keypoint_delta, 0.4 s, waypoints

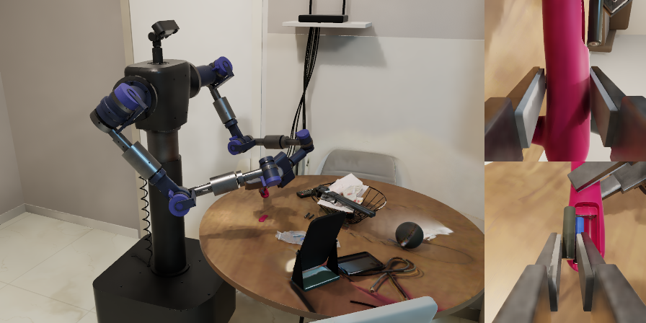R 85 792 1810, -2 69 72, 97 -16 18, 11. L 93 811 1889, -73 42 -53, -35 -91 -24, 29. Camera 887, 0 34 94, 100 0 0

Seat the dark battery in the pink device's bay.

R542437497462500487442514485 L497485504506484494478434480
